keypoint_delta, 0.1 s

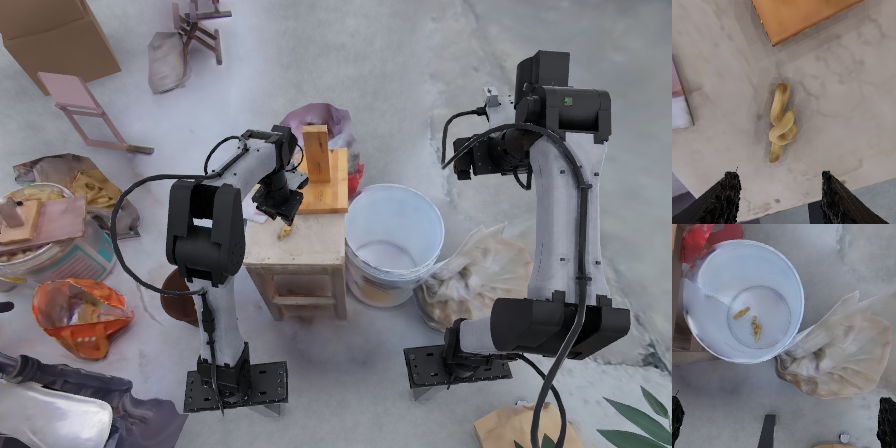R 253 522 444, -4 89 45, 100 -1 9, 94. L -149 763 492, -1 100 -1, 91 0 -42, 43. Camera 834, -2 85 53, 100 2 0

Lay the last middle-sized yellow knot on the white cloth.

R500500500 L500500500496500502504500498
